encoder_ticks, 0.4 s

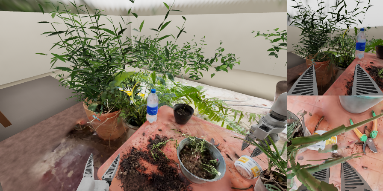R joints 51 -64 -148 -46 13 54 53, 417 -547 82, -8 12 -99, 89 46 -2, 35. L joints 112 1 3 -121 3 -23 3, 358 209 136, 99 0 -14, 0 -100 0, 119. Base. Camera 50 24 685, 84 0 -54, 0 -100 0
2629,1321,368,1520,2193,2661,2649,35,3325,2055,2085,675,2077,1781,2086,119,0,0,2048

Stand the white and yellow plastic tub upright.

2609,1324,367,1500,2178,2636,2613,35,3325,2055,2085,675,2077,1781,2086,119,0,0,2048
